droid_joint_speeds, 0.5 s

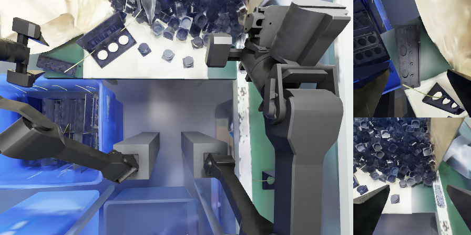R joints -1 71 74 -45 0 0, 354 -163 281, 75 -1 -67, -1 -100 0, 86. L joints 39 127 111 -67 10 -34, 376 430 90, 21 -4 -98, 93 -29 21, 86. Camera 163 6 643, 2 -4 -100, -1 -100 4

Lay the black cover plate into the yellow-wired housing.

[0.00, 0.00, 0.00, 0.00, 0.00, 0.00, 0.00, 0.02, 0.02, 0.01, -0.01, 0.01, -0.02, 0.00]
